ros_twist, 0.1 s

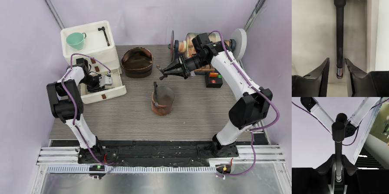R 269 -49 328, -11 91 -40, -93 -24 -29, 11. L 389 335 40, 20 -33 -92, -98 -8 -18, 24. Camera -175 30 909, 49 2 -87, -4 -100 -4

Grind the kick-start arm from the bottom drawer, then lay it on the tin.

right_twist: {linear: {x: 0.009, y: 0.024, z: -0.061}, angular: {x: -0.36, y: -0.54, z: 0.29}}
right_gripper: {position: 0.000}
left_twist: {linear: {x: 0.000, y: 0.000, z: 0.000}, angular: {x: 0.00, y: -0.03, z: 0.05}}
left_gripper: {position: 0.024}
